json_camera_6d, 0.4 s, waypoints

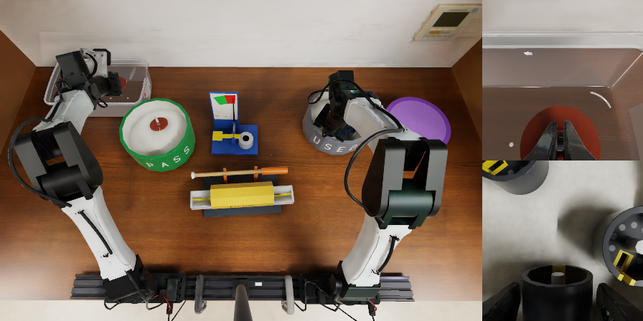R 288 -103 824, 20 11 97, 80 56 -23, 54. L -413 -265 847, 0 -46 89, 100 0 0, 6. Camera 785, 0 -39 -92
{"right": {"position": [0.288, -0.103, 0.824], "rotation": [0.573, -0.820, -0.021, 0.795, 0.561, -0.229], "gripper": 0.054}, "left": {"position": [-0.413, -0.265, 0.847], "rotation": [-0.003, -0.887, -0.462, 1.000, -0.001, -0.004], "gripper": 0.006}}

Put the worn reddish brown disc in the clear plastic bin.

{"right": {"position": [0.288, -0.103, 0.824], "rotation": [0.573, -0.820, -0.020, 0.795, 0.561, -0.229], "gripper": 0.055}, "left": {"position": [-0.414, -0.266, 0.846], "rotation": [-0.001, -0.890, -0.456, 1.000, 0.000, -0.003], "gripper": 0.026}}
